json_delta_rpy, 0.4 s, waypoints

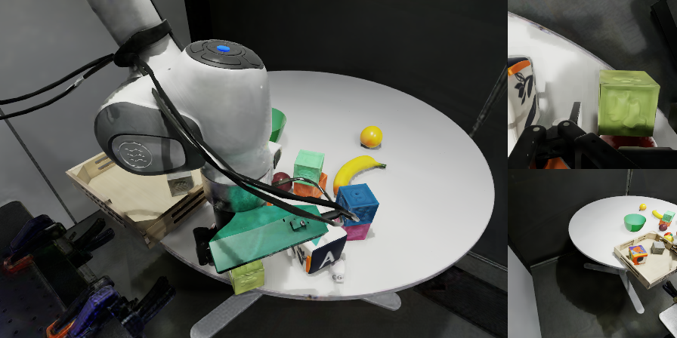R 384 -257 55, 0 -1 -100, -87 50 -1, 84. Camera 190 -448 487, 58 50 -65, 63 -77 -3

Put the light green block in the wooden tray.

{"arm": {"position": {"x": -1.6, "y": 0.6, "z": -17.0}, "rotation": {"roll": 0.4, "pitch": 0.3, "yaw": 0.0}}}
